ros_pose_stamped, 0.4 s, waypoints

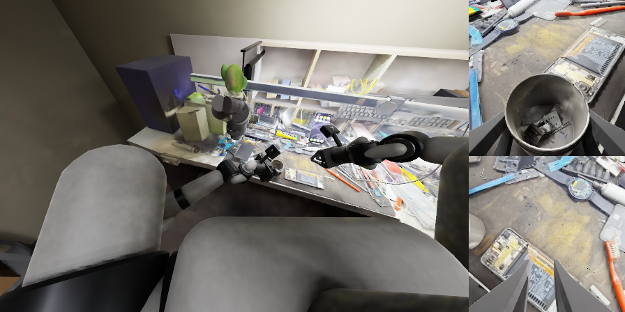R 416 -271 110, 58 19 -79, 33 -94 1, 22. L 423 -131 36, 31 -86 -41, -94 -34 0, 56. Base. Camera 63 58 490, 69 -1 -72, 0 -100 2
right_pose: {position: {x: 0.4161, y: -0.2714, z: 0.1095}, orientation: {x: -0.934, y: -0.159, z: -0.317, w: 0.049}}
right_gripper: {position: 0.0219}
left_pose: {position: {x: 0.4230, y: -0.1313, z: 0.0357}, orientation: {x: 0.686, y: -0.484, z: 0.446, w: 0.312}}
left_gripper: {position: 0.0557}
base: {forward: 0.0000, left: 0.0000, turn_left: 0.000}

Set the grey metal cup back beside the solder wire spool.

right_pose: {position: {x: 0.4161, y: -0.2714, z: 0.1095}, orientation: {x: -0.932, y: -0.163, z: -0.320, w: 0.047}}
right_gripper: {position: 0.0217}
left_pose: {position: {x: 0.4190, y: -0.1313, z: 0.0437}, orientation: {x: 0.684, y: -0.481, z: 0.449, w: 0.316}}
left_gripper: {position: 0.0514}
base: {forward: 0.0000, left: -0.0001, turn_left: -0.001}
